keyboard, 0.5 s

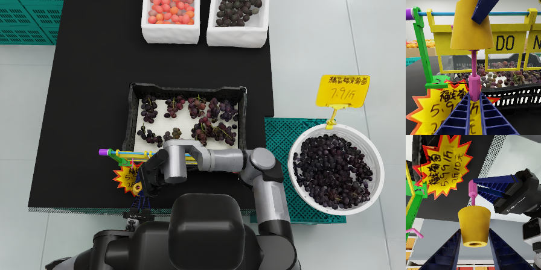R -218 1114 139, -47 87 -16, 28 -2 -96, 41. L -218 1214 133, 11 -9 99, 99 -1 -11, 15. Camera 1394, 1 96 29, 100 -2 0

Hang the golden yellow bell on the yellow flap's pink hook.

R> f16 x18 L> x15
